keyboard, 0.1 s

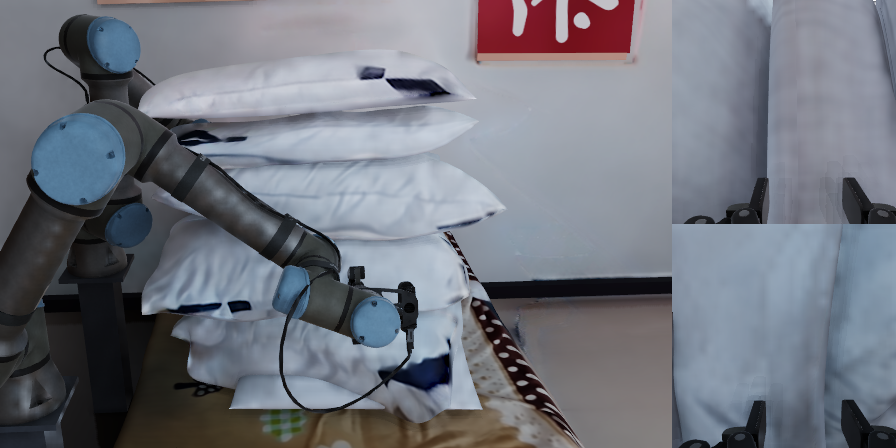R 37 635 1277, -7 35 93, 5 94 -35, 53. L -145 632 1762, 50 31 -81, 3 -94 -34, 52. Camera 950, 0 35 94, 100 0 0

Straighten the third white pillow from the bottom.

R> f1 x1 L> a1 f1
